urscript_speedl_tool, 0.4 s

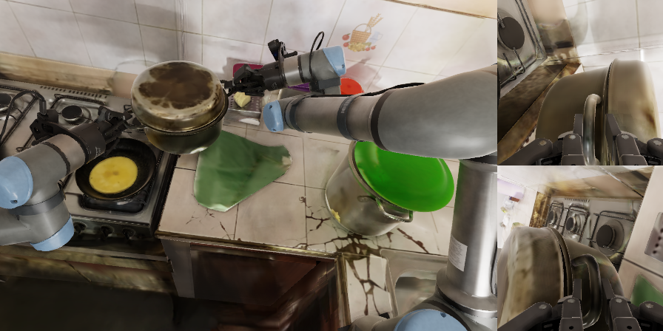R 22 576 678, -85 51 13, 52 81 26, 20. L -235 573 508, 34 37 87, 25 -92 29, 22. Camera 751, 11 81 57, 99 -13 0

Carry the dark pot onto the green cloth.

speedl(in_tool([-0.003, 0.010, -0.022, 0.02, -0.05, -0.03]), a=5) # right
rq_move(255) # right
speedl(in_tool([-0.044, 0.005, -0.011, 0.01, 0.07, -0.03]), a=5) # left
rq_move(190) # left
